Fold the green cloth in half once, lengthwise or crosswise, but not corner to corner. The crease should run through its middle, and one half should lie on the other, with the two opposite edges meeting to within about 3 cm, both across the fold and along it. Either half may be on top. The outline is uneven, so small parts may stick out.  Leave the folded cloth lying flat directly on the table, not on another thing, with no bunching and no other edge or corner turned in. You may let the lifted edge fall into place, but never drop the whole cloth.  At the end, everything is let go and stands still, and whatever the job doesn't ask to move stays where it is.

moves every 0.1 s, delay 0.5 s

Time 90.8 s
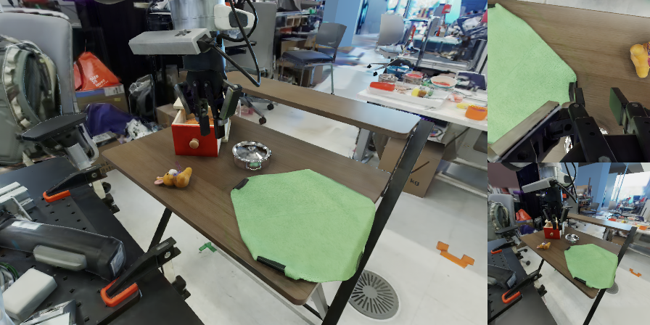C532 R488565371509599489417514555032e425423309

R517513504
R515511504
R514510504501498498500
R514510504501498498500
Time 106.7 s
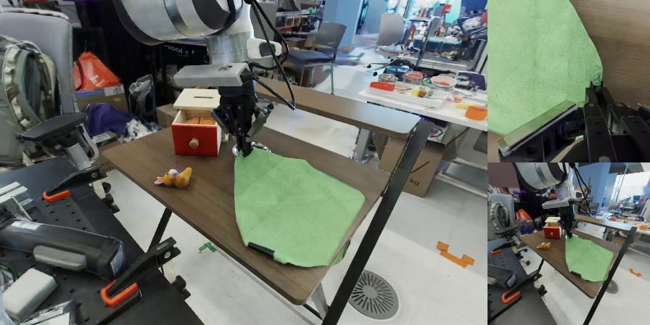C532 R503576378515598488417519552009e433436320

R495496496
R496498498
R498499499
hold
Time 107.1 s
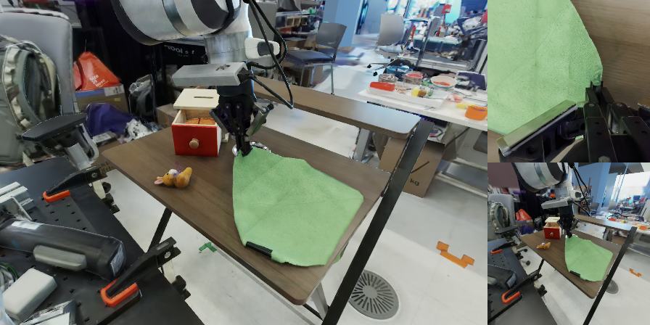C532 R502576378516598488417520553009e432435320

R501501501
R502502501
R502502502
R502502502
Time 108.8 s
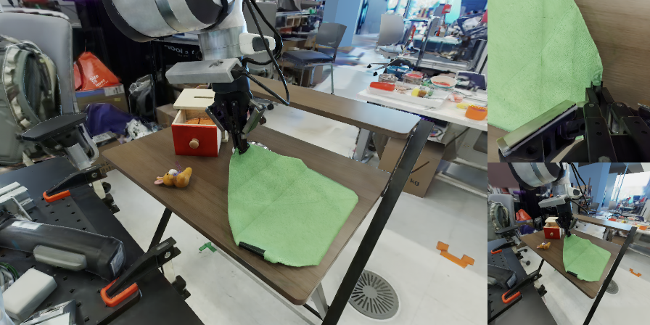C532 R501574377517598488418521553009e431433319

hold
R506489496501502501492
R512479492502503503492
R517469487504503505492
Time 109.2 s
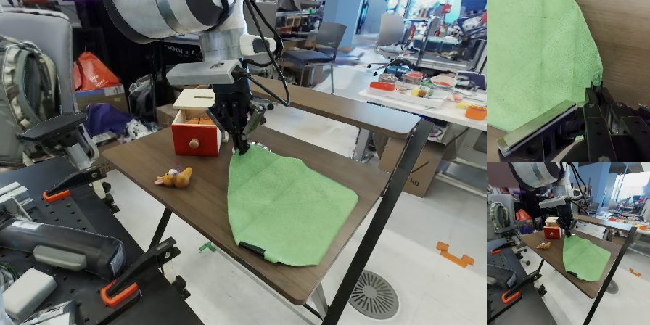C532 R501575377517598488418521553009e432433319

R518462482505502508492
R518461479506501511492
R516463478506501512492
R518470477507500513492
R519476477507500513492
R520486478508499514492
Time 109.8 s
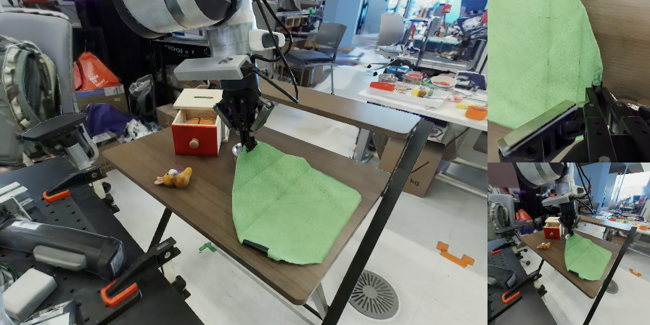C532 R507570376516598491419518556009e433432316

R522493479508499514492
R523502481509499514492
R524511484509499514492
R524520487509499513492
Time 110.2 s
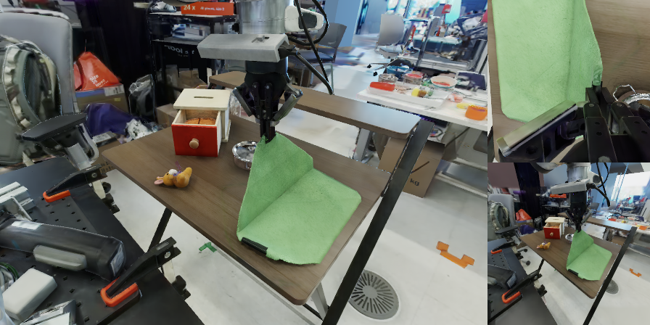C532 R516562368507600496418508557009e435430309

R523524490509499513492
R522528493509499512492
R521529495509499511492
R521529496509500510492
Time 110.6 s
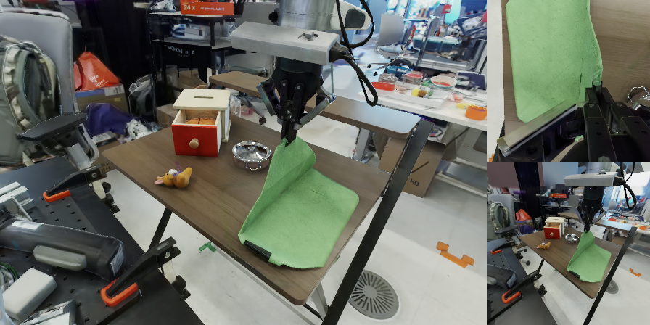C532 R524560359496600502418496557009e441433303

R520530496509500510492
R520529496508500508492
R521529496507500506492
R514519501506500505492
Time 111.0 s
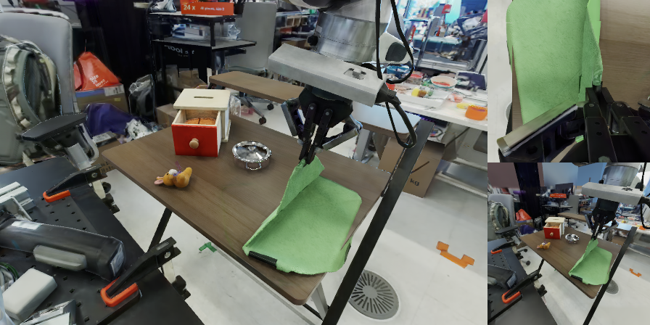C532 R531569353487599507419486557009e449440301

R512518503505500504492
R511515503505500504492
R510519503505500503492
R506518503504500503492
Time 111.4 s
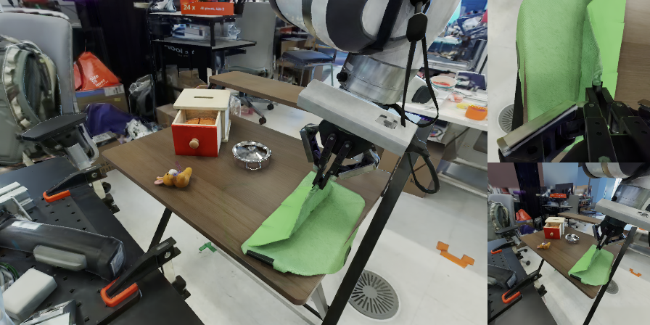C532 R538578348482598510420479556009e456449299

R503521503504500503492
R500522505504499503492
R498521505504499503492
R501516504504500503492
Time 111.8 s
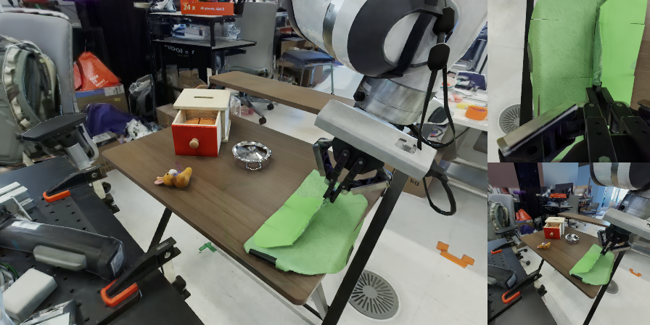C532 R542582346481598511420478556009e460455298

R504511504504500502492
R505508503504500501492
R505507502503500501492
R504504502503500501492
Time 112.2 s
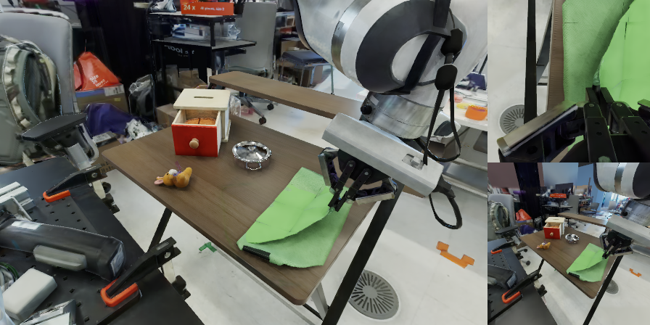C532 R543586345480597512420477556009e462459298

R504502503503500501492
R503500503503500501492
R502499502503500501492
R501498502503500501492
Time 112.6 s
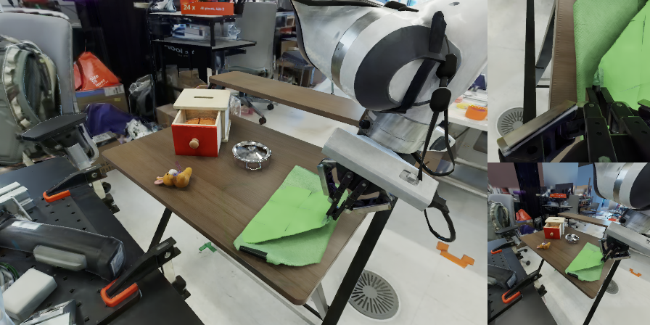C532 R544591345479597512420476556009e463463298

R501498502503500501492
R500498502503500501492
R499499503
R498499503
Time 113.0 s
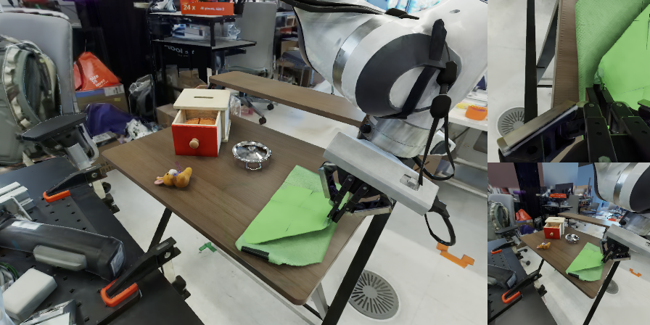C532 R544592345480597512420476556009e464464298

R498499503
R498499502
R499499502
hold
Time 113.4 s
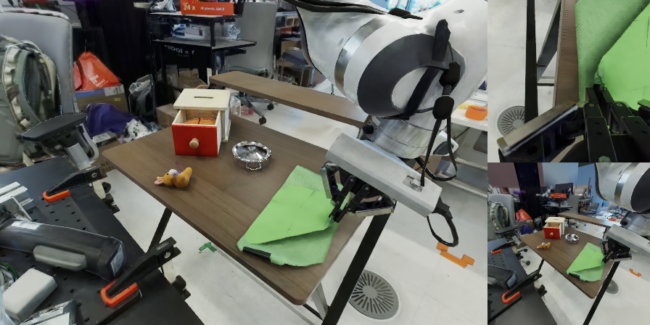C532 R545592345480597513420476555009e464464298

hold
hold
hold
hold
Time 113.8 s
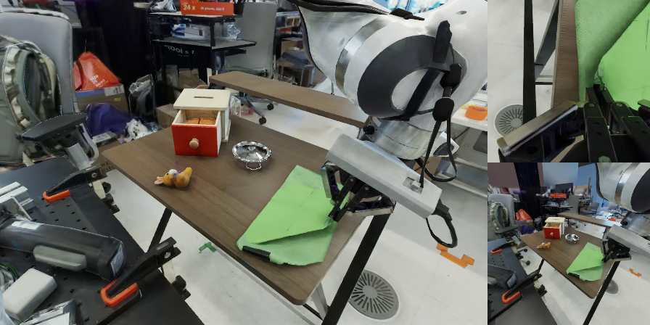C532 R545591345479597515420474555009e464464298

R500500499500500500528
R501500499500500500528
R502498498500500500526
R503497498500500500517
R505483496500500500508
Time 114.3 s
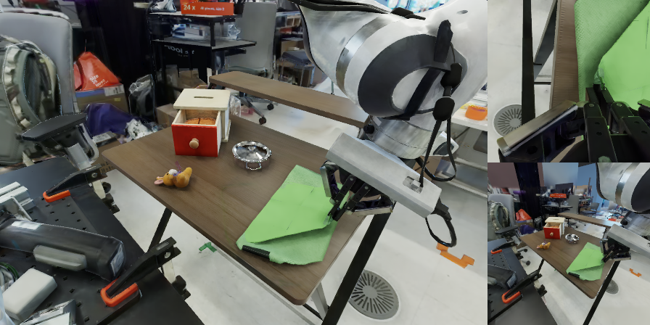C532 R545591346479597515421474555009e464464298

R506469495
R505447495
R503428495
R499439496
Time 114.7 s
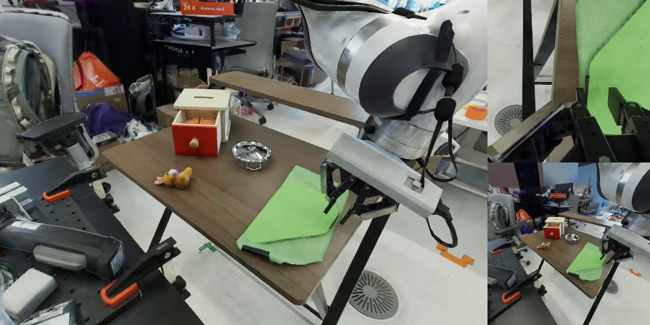C532 R545591345479597515421474555033e464464297

R496458497
R492480497
R490496497
R490501496
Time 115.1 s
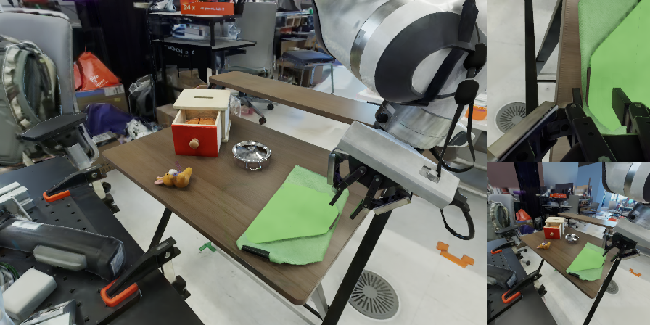C532 R548582344479596516421474555036e463461296

R491500496
R494498497
R497496498
R500495498
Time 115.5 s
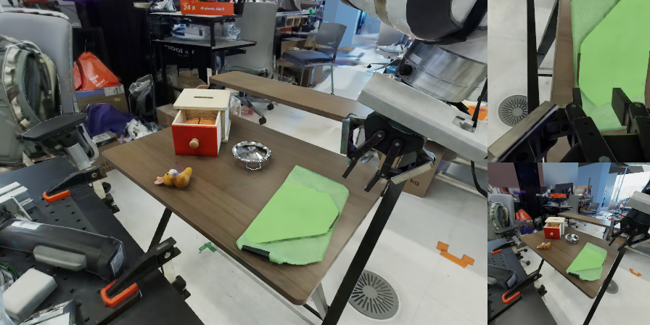C532 R549571345479596516420474554036e461456296

R501496499
R501498499
hold
R501502500
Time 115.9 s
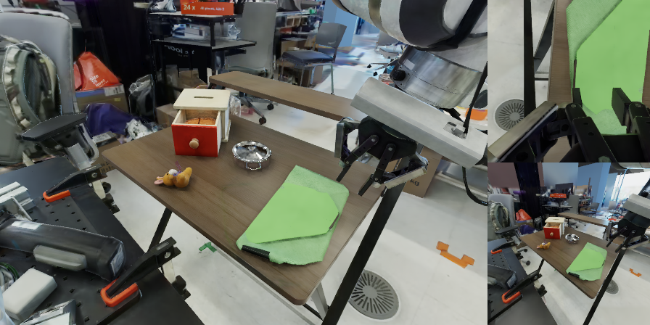C532 R547572344477596515420473554036e461455295

R502503500
R502502500
R502501500
R502501501
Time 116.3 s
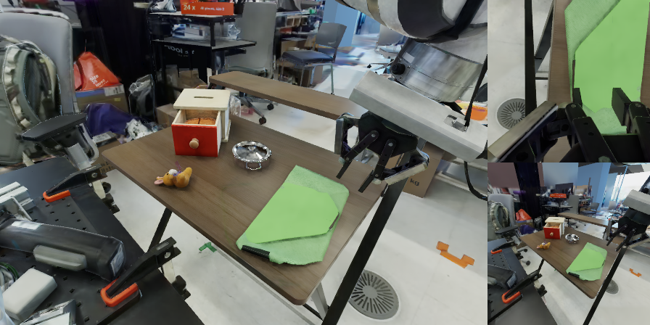C532 R547571344479596515421474555036e460454295

R502501501
R502501502
R502501502
R502501502
R502501502
R502501501
R502501501
R502501501
R501502500
R501502500
R500502500
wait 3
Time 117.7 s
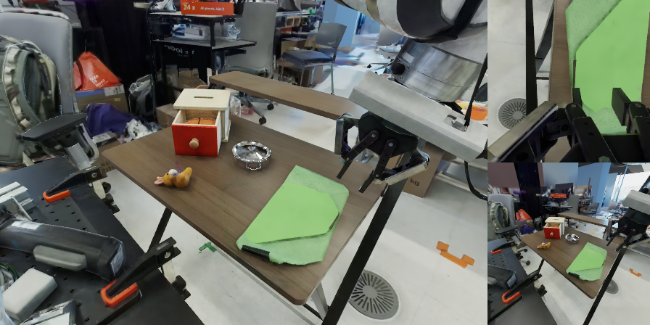C532 R547571344479597515421474555036e460453295

hold
hold
hold
hold
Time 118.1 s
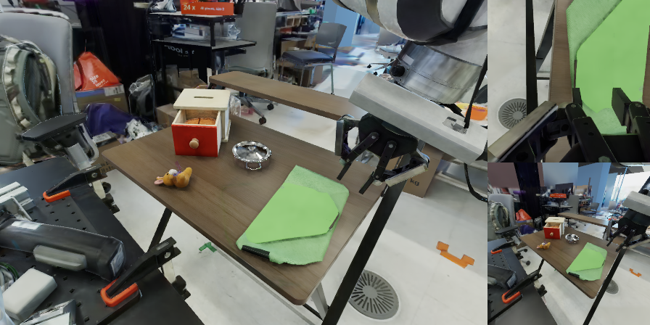C532 R547571344479597515421474555036e460454295

hold
hold
hold
hold
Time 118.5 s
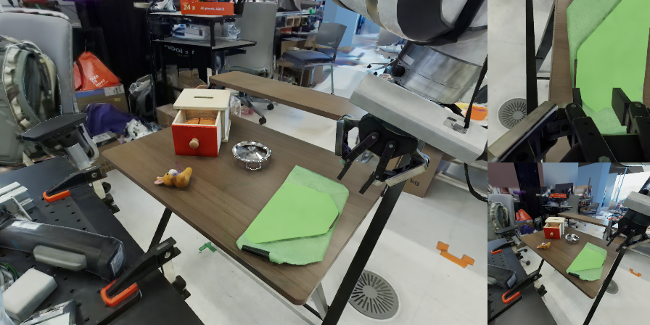C532 R547571344479597515421474555036e460454295

hold
hold
hold
hold
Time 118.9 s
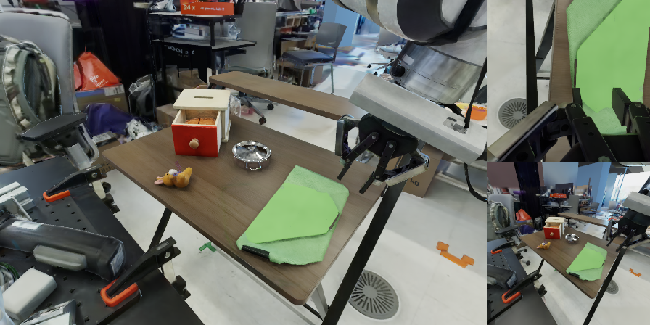C532 R547571344479597515421474555036e460454295

done
